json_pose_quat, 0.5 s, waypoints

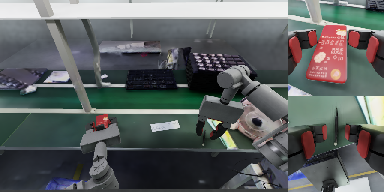R 597 -381 778, 0 0 -100, -36 -93 0, 62. L 677 270 806, 83 25 -50, 27 -96 -4, 60. Base. Camera 133 0 1529, 74 0 -68, 0 -100 -1
{"right": {"position": [0.597, -0.381, 0.778], "rotation": [0.000, -0.983, 0.183, -0.001], "gripper": 0.062}, "left": {"position": [0.677, 0.270, 0.806], "rotation": [0.085, -0.860, -0.109, -0.491], "gripper": 0.060}, "base": [0.000, 0.000, 0.000]}

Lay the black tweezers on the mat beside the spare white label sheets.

{"right": {"position": [0.600, -0.379, 0.811], "rotation": [0.001, -0.984, 0.181, -0.004], "gripper": 0.106}, "left": {"rotation": [0.085, -0.861, -0.109, -0.490], "gripper": 0.050}}
